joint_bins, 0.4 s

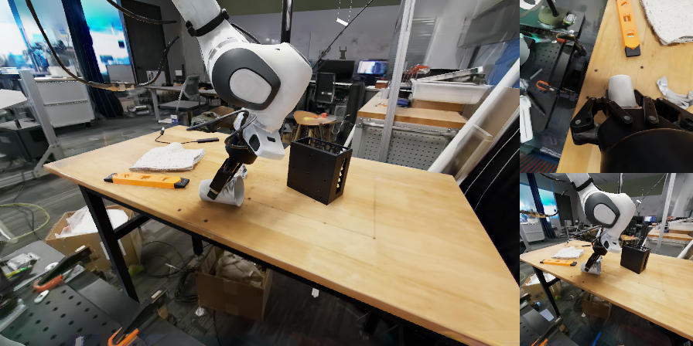R joints -5 12 -14 -131 32 120 34, 448 -55 34, -14 48 -87, 96 27 -1, 61. Camera 68 -374 322, 79 42 -44, 48 -88 3

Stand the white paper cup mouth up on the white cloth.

128 128 128 128 128 128 128 178
